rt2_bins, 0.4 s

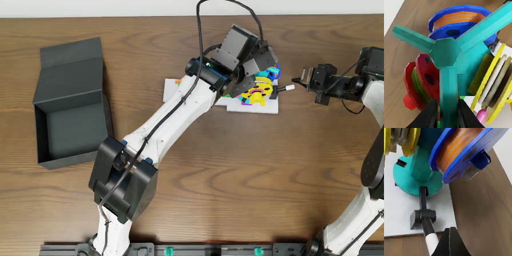R 457 -234 115, 42 75 -51, 88 -21 42, 0. L 445 -77 191, 49 -39 -78, -83 -47 -28, 16. Camera 42 40 915, 33 2 -94, 0 -100 -2

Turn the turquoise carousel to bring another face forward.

0 128 128 128 128 128 128 255 131 129 128 138 121 113 213
